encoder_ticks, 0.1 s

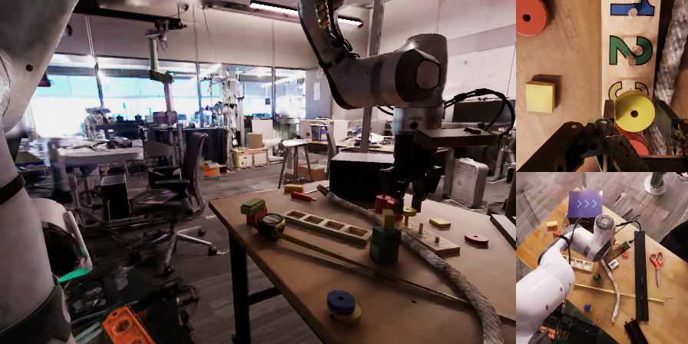R joints -9 33 -1 -98 0 132 -70, 667 -104 54, 0 0 -100, -87 50 0, 35. Camera 69 -308 265, 62 75 -22, 77 -64 -3
1951,2427,2042,931,2048,3551,1256,35

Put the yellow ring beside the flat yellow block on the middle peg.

1949,2463,2042,965,2045,3558,1250,25
